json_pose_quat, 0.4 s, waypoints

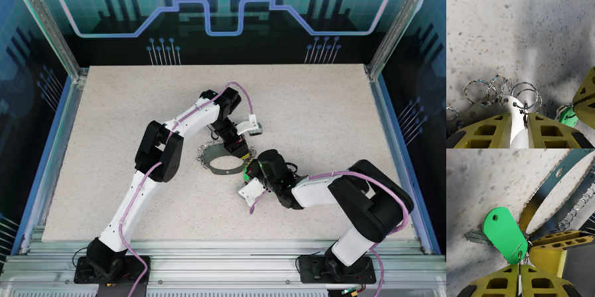R 310 -92 36, 67 35 -65, 29 69 67, 3. L 362 -69 21, -35 -55 -76, -86 -13 49, 14. Camera -159 -2 953, 50 1 -86, 0 -100 -1
{"right": {"position": [0.310, -0.092, 0.036], "rotation": [0.297, 0.264, 0.870, 0.292], "gripper": 0.003}, "left": {"position": [0.362, -0.069, 0.021], "rotation": [0.347, 0.752, -0.560, 0.028], "gripper": 0.014}}

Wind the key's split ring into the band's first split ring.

{"right": {"rotation": [0.297, 0.267, 0.869, 0.293], "gripper": 0.000}, "left": {"position": [0.362, -0.069, 0.024], "rotation": [0.346, 0.753, -0.560, 0.029], "gripper": 0.015}}
